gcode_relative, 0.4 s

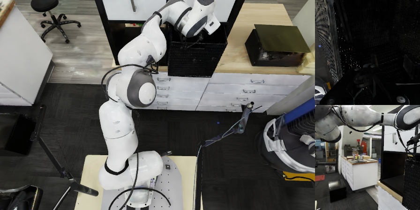R 734 -339 364, 46 -17 -87, 88 -3 47, 47. Camera -78 -105 1047, 45 0 -89, 1 -100 0

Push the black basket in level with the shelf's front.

G91 G1 X-50.3 Y4.4 Z23.7 A5.3 B-6.3 C3.2 S0.0
